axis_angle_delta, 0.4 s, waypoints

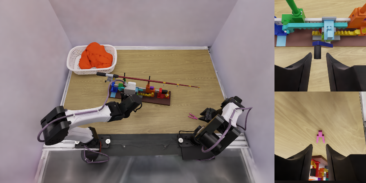R 130 -358 52, 10 12 -99, -87 50 -3, 28. L 234 80 122, 86 -15 -49, -16 -99 1, 31. Camera -183 49 938, 49 -1 -87, -1 -100 1

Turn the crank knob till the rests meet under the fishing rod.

right position: 0.0 0.0 0.0; gripper: 2.8
left position: 0.7 0.0 -1.6; rotation: 0.84 0.52 -0.12 1.0; gripper: 3.2
